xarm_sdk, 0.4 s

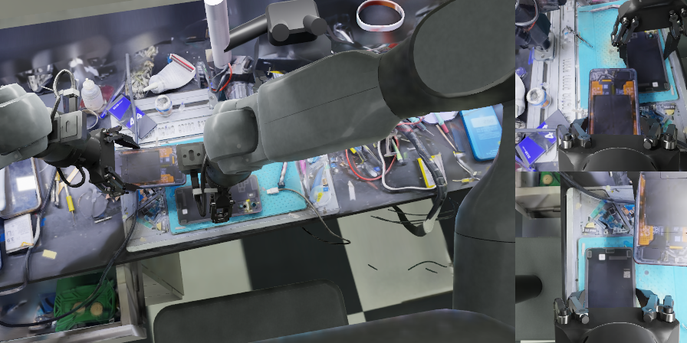R 395 31 14, 0 21 -98, 100 2 1, 75. L 464 152 67, 5 -43 -90, -99 6 -8, 77. Camera 114 -9 958, 32 -6 -94, -17 -98 0
right.set_servo_cartesian([395.1, 31.4, 13.8, 179.5, -11.9, 91.2])
right.set_gripper_position(713)
left.set_servo_cartesian([463.6, 151.8, 66.6, -174.8, -24.9, -95.7])
left.set_gripper_position(735)

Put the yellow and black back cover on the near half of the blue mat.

right.set_servo_cartesian([396.9, 32.5, 14.8, 179.5, -11.9, 91.2])
right.set_gripper_position(609)
left.set_servo_cartesian([463.6, 149.8, 66.5, -174.8, -24.9, -95.7])
left.set_gripper_position(345)
